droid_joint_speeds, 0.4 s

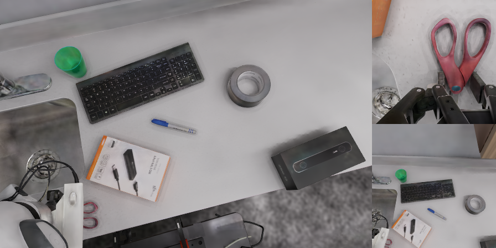R joints 37 -11 -11 -162 -6 151 -48, 321 170 12, 0 0 -100, -99 17 0, 35. Camera 294 -150 758, 25 -7 -97, -26 -97 0

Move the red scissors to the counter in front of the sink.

[0.01, 0.00, -0.01, 0.01, 0.00, 0.00, 0.00, 0.38]
